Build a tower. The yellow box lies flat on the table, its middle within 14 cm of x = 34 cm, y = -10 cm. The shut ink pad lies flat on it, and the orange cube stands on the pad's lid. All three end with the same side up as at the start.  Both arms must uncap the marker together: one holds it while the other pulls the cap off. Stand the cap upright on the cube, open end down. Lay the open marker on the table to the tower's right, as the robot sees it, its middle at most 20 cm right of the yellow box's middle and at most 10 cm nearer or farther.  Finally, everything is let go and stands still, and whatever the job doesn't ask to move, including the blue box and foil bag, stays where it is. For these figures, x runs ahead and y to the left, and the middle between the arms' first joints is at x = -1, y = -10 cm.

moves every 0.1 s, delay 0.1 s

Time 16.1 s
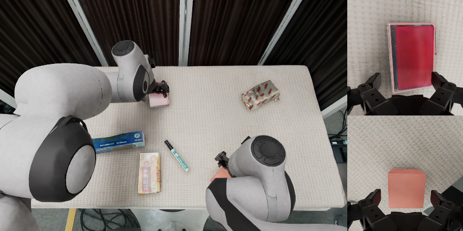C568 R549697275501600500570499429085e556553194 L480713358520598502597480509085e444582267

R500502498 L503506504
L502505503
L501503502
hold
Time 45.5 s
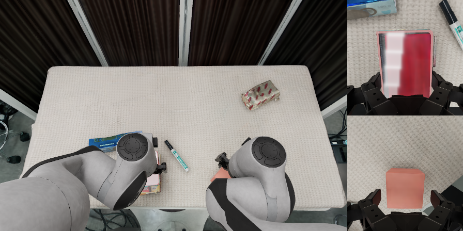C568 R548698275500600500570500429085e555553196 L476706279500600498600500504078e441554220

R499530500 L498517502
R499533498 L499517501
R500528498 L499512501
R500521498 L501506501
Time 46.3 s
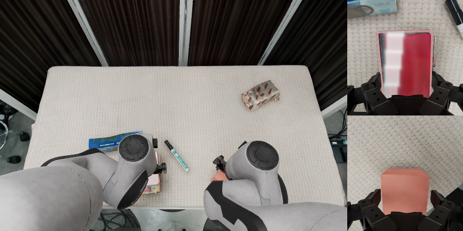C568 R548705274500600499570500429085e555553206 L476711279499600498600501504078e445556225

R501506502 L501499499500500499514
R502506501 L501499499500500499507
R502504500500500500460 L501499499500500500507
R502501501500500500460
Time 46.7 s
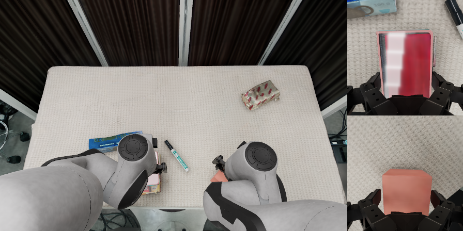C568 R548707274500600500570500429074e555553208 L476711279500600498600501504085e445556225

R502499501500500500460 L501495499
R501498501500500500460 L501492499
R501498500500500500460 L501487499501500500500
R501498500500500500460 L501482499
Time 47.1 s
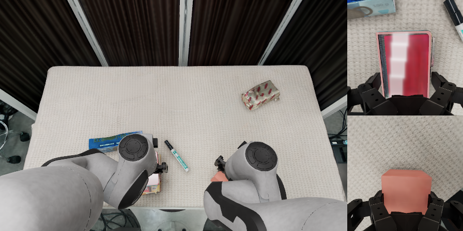C568 R548707275500600500570500429062e555553208 L476711280500600498600500503085e444555224

R496494500500501500460 L494470499504508497500
R492490501500502500490 L488460499507514494500
R472473502500508500490 L474443499512527488500
R453456503500514500490 L460431497516535484500
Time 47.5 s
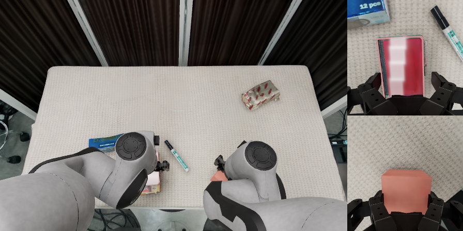C568 R546706275501600499569499427062e554553206 L477703283505600503599495491085e435554216

R429446505501520501490 L452422495516542480500
R441453502502516501490 L464439486515531483500
R433455500502518502490 L471438482517533480500e296618403
R428469498501522502490 L480439480520537477500e309662400
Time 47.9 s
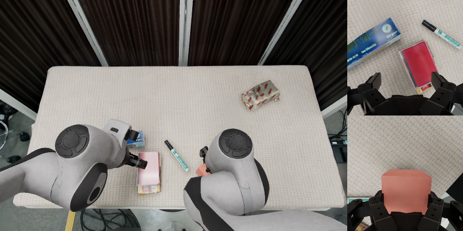C568 R529694279502600500556499417062e552553198 L461684287519597512589487457085e407560196

R416479499500526503490 L481435482523545473500e337690400
R406488500499527503490 L475439486525553469461e370701406
R401496500497528504490 L468443490529559466461e405698417
R404501501496527504490 L463454495531560465462e436679436
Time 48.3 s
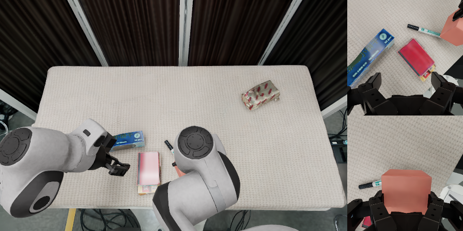C568 R505688281502600504531503405062e548553199 L455672284542590512565479427069e375588178

R409505503495525503490 L459467497532558466476e461647460
R429506504495520502490 L462479499529550471492e478605480
R445506505495516502490 L467488499525543476500e486567497
R467509503495511501490 L478492500517530484500
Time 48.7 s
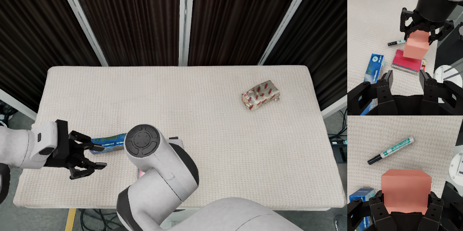C568 R481688282500600503509503400062e544554211 L444665284571571504516490402046e363619167

R483511501496506500490 L487496501510518491500
R493509498497503499490 L497497500504509497500e497492508
R497506497 L503497499502506498500e499485506
R498502497 L502499498500503500500
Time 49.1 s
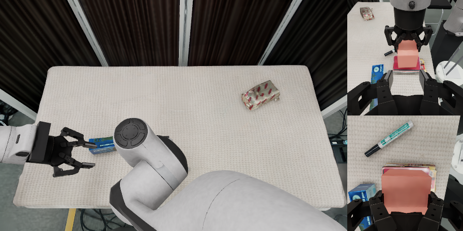C568 R477691283499600500504500400062e543556219 L441663284577564500501498400046e361624168

R497500497 L498502499
R497499497 L497503500
R498499497 L497502501
R498499496 L498502501
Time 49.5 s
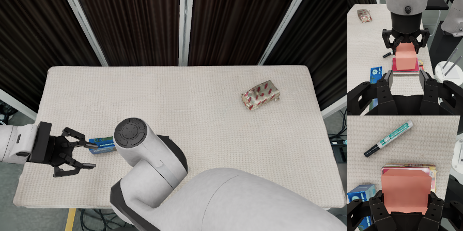C568 R477692283499600500504500400062e543556220 L441664284577564499500498400046e361622168

R498499496
R498499496
R498499496
R498499497
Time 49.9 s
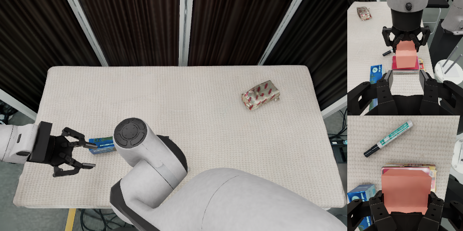C568 R477692283499600500504500400062e543556220 L440664284576565499500498400046e362620169

R499499497
R499499498
hold
hold
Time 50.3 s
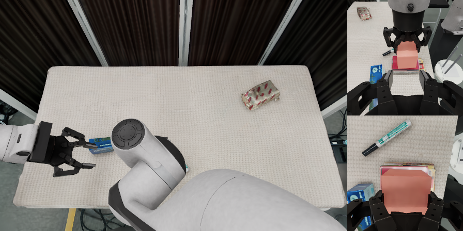C568 R476691282500600499504499400062e543556220 L441664284576565499500498400046e362620169

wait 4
R499502502
R497504502
R497510502
R496516501
R496519501
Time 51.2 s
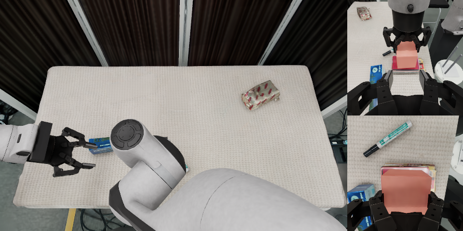C568 R477692283502600500504500400062e543556221 L441664284576565499500498400046e362620169

R495519501
R494514501
R494510502
R493505502
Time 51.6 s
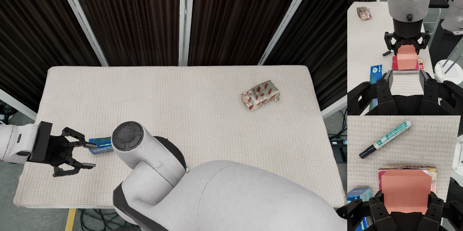C568 R477696282502600499504499400062e543557224 L441664284576565499500498400046e362620169

R494503502
R494502502
R495503502
R496503501501500502522
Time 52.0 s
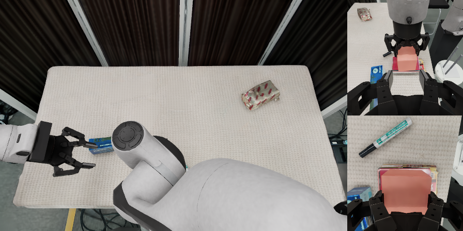C568 R476696283501600499504499400062e543558225 L441664284576565499500498400046e362621169

R497502500500500501522
R499502500500500500522
R500500500500500500514
R500495500
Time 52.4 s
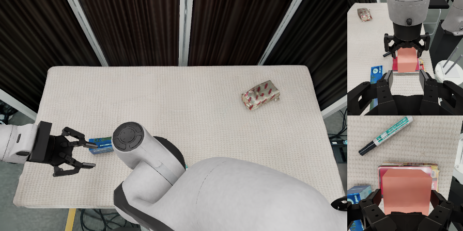C568 R476697283500600500504499400084e543558226 L441664284576565499500498400046e362621169

R500489501
R501474500
R502460499
R512455500500508499500
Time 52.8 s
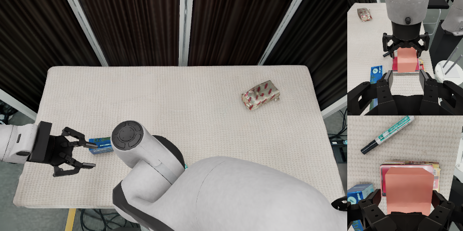C568 R474695284499600499503499400084e543557223 L441664284576565499500498400046e362621169

R522455500500514499500
R540466503500528499500
R556478506500540499500
R569489509500549499500
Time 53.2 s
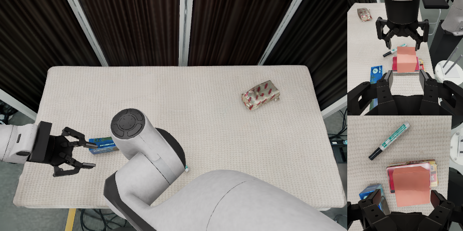C568 R482684288499600500474500403084e545555215 L441664284576565499500498400046e362621169

R575495508499553499500
R569496505499550499500
R561495503500546500500
R545494499500535500500
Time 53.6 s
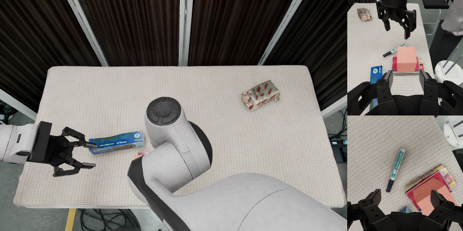C568 R500685293500600499431500427084e547554210 L441664284576565499500498400046e362621169

R533494495500526500500
R521494492501515500462
R513495490500509500462
R509505489500505501465
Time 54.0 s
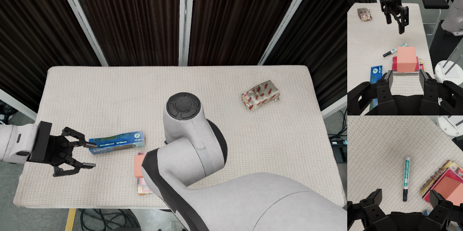C568 R505685294501600499421500438065e548554209 L441664284576565499500498400046e362621169

R508516490500503501480
R508534490
R507551491
R506559493
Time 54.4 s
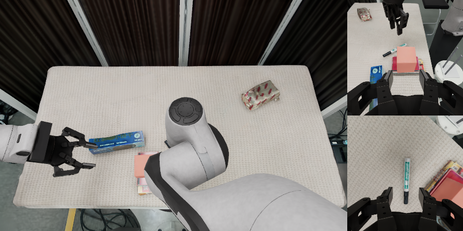C568 R506690293501600501420501440045e548554214 L441664284576565499500498400046e362621169

R504561494
R502548496
R502534498
R503518500
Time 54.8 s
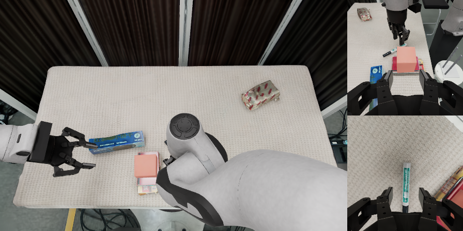C568 R506707291500600499420500440045e549557227 L441664284576565499500498400046e362621169

R503505503
R503498504
R503496504
R504496503
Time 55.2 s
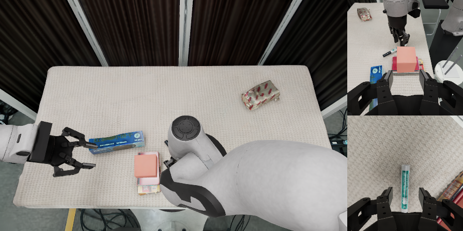C568 R506709291499600499420499440045e549559231 L441664284576565499500498400046e362621169

R504497502
R504497502
R504497501
R503497501
R502497500
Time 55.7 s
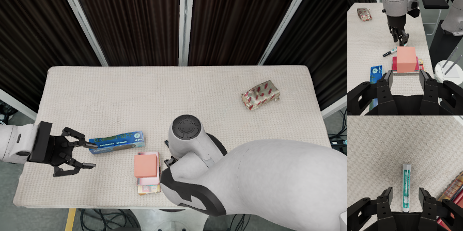C568 R507709292499600499420499441045e550559231 L441664284576565499500498400046e362621169

R501497499
R500497499
R501497499
R501498499
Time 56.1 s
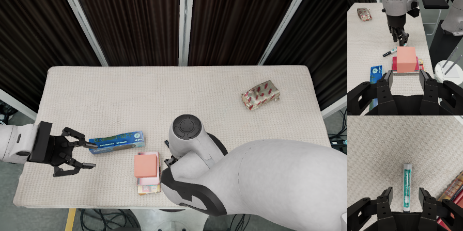C568 R506708292499600500420499440045e550559231 L441664284576565499500498400046e362621169

R502499498
R502500498
R502501497
R502501497
R502501498
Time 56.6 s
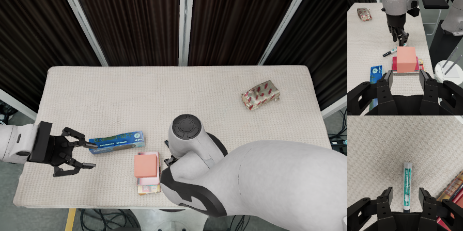C568 R507708292500600500420499440045e550559231 L441664284576565499500498400046e362621169

R502500498
R501500498
hold
hold
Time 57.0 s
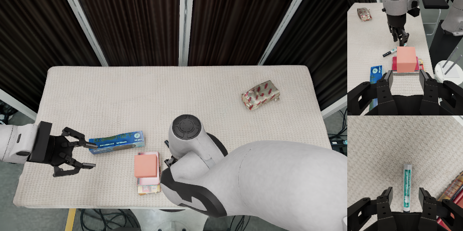C568 R507708292500600499420500440045e550558231 L441664284576565499500498400046e362621169

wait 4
R498504499
R497507498
R497515498
R497523499 Le502489500
R495524500 Le503488500
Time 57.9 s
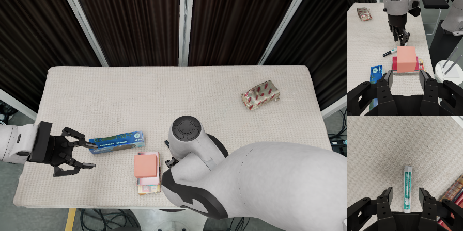C568 R508709291502600500420502440045e550559231 L441664284576565499500498400046e362621169

R493525501
R491521501
R491516502
R490512503
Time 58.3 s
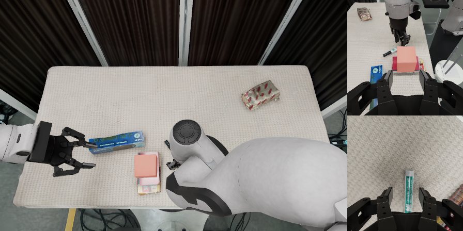C568 R509712290502600500420501440045e550560234 L441664284576565499500498400046e362620169

R490510504
R490510505
R491510505
R492509504500501502460
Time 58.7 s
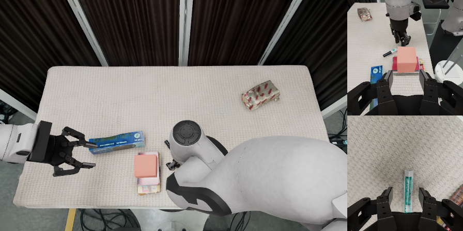C568 R508713290501600500420501440045e549560235 L441664284576565499500498400046e362618169

R493507504499501501460
R496504504499501501460
R498501503500500500473
R500500502500500500485 L501498499
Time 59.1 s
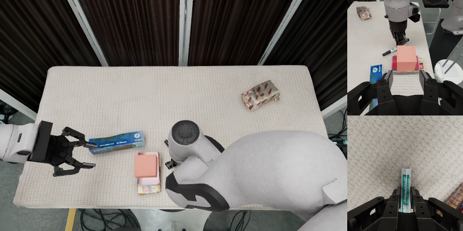C568 R506715291500600500419500441015e549562238 L441664284576565498500498400046e362617169

R501500500500500500485 L501498499
R501495499500500500485 L501498499
R501491499
R501473498501498501490 Le502497498
R501455497501496502490 L501498499e502497498
R504435494505486508490
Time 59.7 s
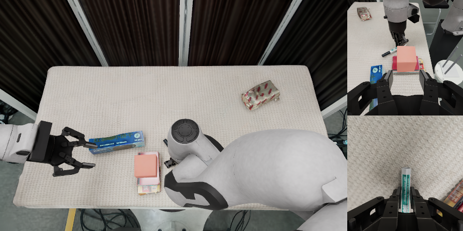C568 R504712292497600499420497440015e549560234 L441664284576565499500498400046e362617169

R510420490510478513490
R516416483515468520490e496474369 L505502499
R520416475519459525490e508481365 L510502499
R518428469522453531490e519487382 L529502499
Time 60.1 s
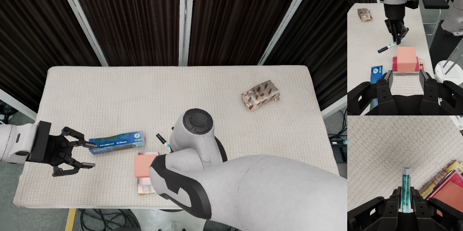C568 R504695293482598502435490425015e549555217 L442664284577564499500499400046e362616169

R512437466524447537490e528492402 L547502499
R506451465525445541490e532495428 L569503499
R501462466525444544490e532497452 L585504499
R497481469524450541490e526498479 L588505500498502503500
